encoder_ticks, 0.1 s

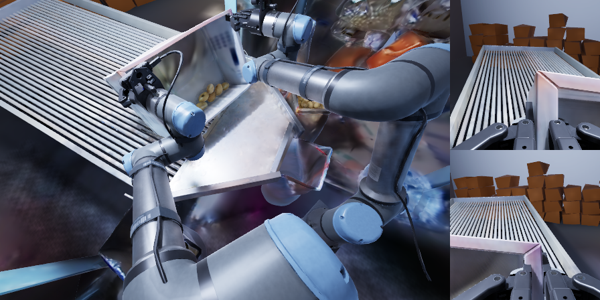R joints -101 -122 -84 15 112 -6, 816 -449 406, 97 18 -17, 19 -98 2, 10. L joints -104 -118 -92 19 113 -10, 768 32 396, 97 16 -17, 18 -98 8, 11. Camera 227 93 800, 34 -30 -89, -66 -75 0
897,661,1095,2221,3318,1981,10,868,710,1002,2262,3335,1940,11

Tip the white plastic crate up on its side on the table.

882,696,1021,2262,3335,1972,0,853,743,935,2300,3346,1939,0
